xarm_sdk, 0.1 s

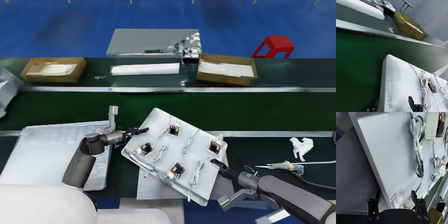R 249 -362 44, 48 44 -76, 55 52 65, 70. L 455 22 45, 50 -68 -53, -39 -73 57, 70. Camera 111 -118 793, 52 0 -85, 0 -100 1
right.set_servo_cartesian([248.9, -361.9, 44.4, 139.3, 0.4, 133.0])
right.set_gripper_position(850)
left.set_servo_cartesian([454.6, 22.5, 45.4, 133.1, -39.2, 5.8])
left.set_gripper_position(850)

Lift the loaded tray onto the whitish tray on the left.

right.set_servo_cartesian([273.5, -348.2, 57.0, 136.4, 0.2, 135.5])
left.set_servo_cartesian([441.8, 1.1, 60.1, 130.2, -38.5, 7.2])
left.set_gripper_position(848)
